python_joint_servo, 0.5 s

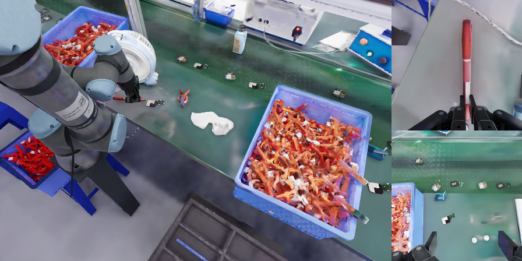R joints -72 -54 -112 -78 82 15, 373 -535 409, 46 0 -89, 2 -100 1, 88. L joints -63 -78 -159 -21 88 -90, 315 476 14, 21 6 -98, 87 45 22, 10. Camera -88 -82 698, 48 30 -82, 54 -84 0
right.servo_j([-1.255, -0.935, -1.960, -1.360, 1.427, 0.260])
right.gripper.move(0.088)
left.servo_j([-1.096, -1.355, -2.771, -0.372, 1.528, -1.579])
left.gripper.move(0.010)

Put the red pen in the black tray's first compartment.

left.servo_j([-1.091, -1.176, -2.724, -0.598, 1.527, -1.576])
left.gripper.move(0.000)
